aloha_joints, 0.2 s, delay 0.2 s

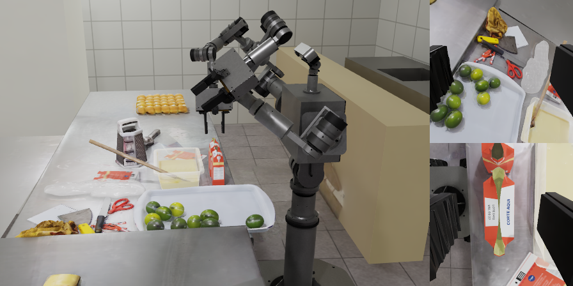R joints 43 83 -22 -58 147 72 -24, 329 30 186, 0 26 -96, 100 0 0, 56. L joints -39 93 -115 -95 71 147 18, 409 428 420, 80 1 -60, 30 -87 39, 72. Camera 514 1774 774, -10 -93 -34, -99 11 0
[-0.686, 1.628, -2.003, -1.666, 1.243, 2.562, 0.308, 1.00, 0.755, 1.444, -0.380, -1.017, 2.558, 1.254, -0.426, 0.77]

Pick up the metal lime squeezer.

[-0.691, 1.631, -2.003, -1.660, 1.242, 2.561, 0.304, 1.00, 0.687, 1.351, -0.395, -0.957, 2.553, 1.283, -0.539, 0.77]
